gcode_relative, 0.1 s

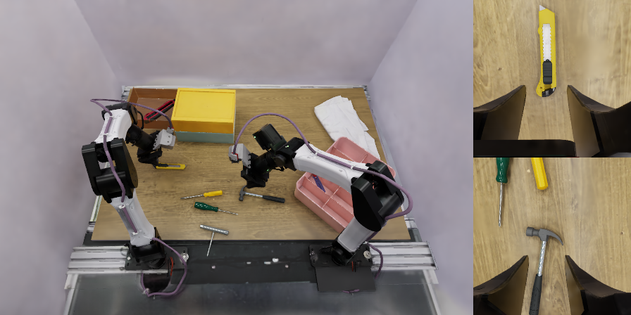R 241 -3 99, -1 66 -75, 100 -5 -6, 42. L 348 325 76, -4 -53 -85, -100 7 1, 47. Camera -165 43 961, 50 -1 -87, -1 -100 0

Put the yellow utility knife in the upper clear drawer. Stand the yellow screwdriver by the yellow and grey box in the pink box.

T1 G91 G1 X-1.1 Y7.9 Z-4.8 A0.8 B-0.3 C0.8 S43.0
T2 G91 G1 X0.0 Y0.0 Z0.0 A0.0 B0.0 C0.0 S47.3
